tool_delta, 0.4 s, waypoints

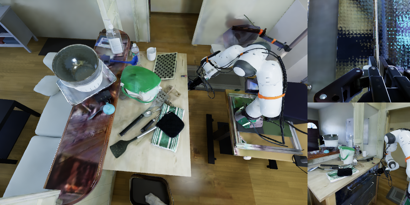R 295 1131 703, -79 43 -43, -49 -87 4, 11. Camera 1014, 0 89 45, 100 0 0

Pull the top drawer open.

R563429391517499510489
